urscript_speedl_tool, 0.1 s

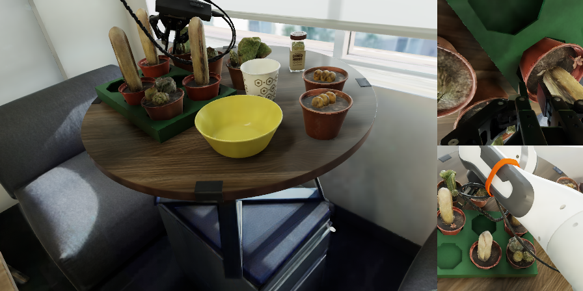R -175 277 877, -35 92 18, -93 -32 -19, 18. Camera 379, -7 59 80, 99 11 0

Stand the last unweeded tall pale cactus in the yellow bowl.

speedl(in_tool([-0.001, -0.004, 0.029, 0.00, 0.00, 0.00]), a=5)
rq_move(201)
